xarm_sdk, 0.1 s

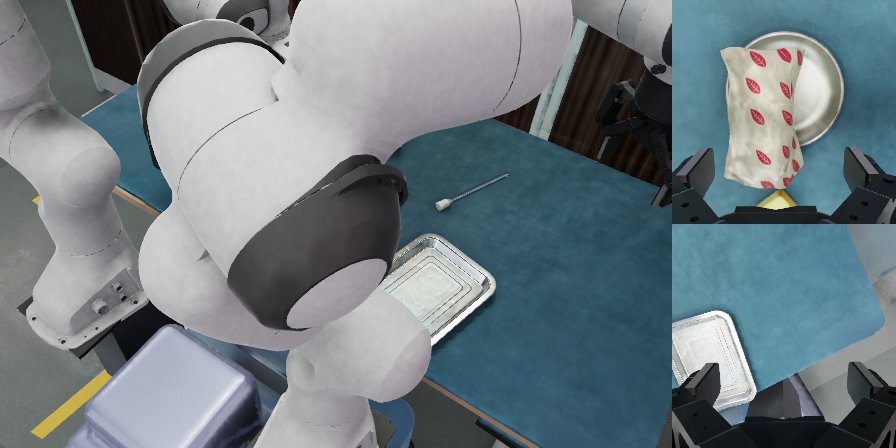R 338 -469 399, 0 -1 -100, -49 -87 0, 85. L 430 193 138, -1 0 -100, -99 11 1, 85. Camera -306 -473 909, 55 38 -75, 57 -82 0
right.set_servo_cartesian([337.5, -468.8, 398.9, 179.7, -0.1, -29.5])
right.set_gripper_position(848)
left.set_servo_cartesian([430.4, 193.2, 137.6, 179.6, -0.1, -96.1])
left.set_gripper_position(849)

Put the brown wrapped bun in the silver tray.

right.set_servo_cartesian([337.6, -468.8, 399.0, 179.7, -0.1, -29.5])
right.set_gripper_position(847)
left.set_servo_cartesian([439.1, 188.1, 125.3, 179.9, 0.2, -96.5])
